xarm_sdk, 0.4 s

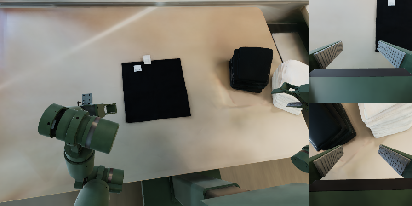R 385 -373 120, 27 -5 -96, -67 -72 -16, 85. L 401 425 151, 32 -3 -95, 0 -100 3, 85. Camera 214 308 774, 29 -15 -95, -13 -99 12
right.set_servo_cartesian([385.1, -372.8, 120.0, -170.8, -13.1, -45.1])
right.set_gripper_position(850)
left.set_servo_cartesian([400.7, 425.3, 151.2, 178.0, -18.8, 0.6])
left.set_gripper_position(850)

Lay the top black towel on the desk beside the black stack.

right.set_servo_cartesian([427.6, -334.4, 119.6, -167.4, -13.5, -69.8])
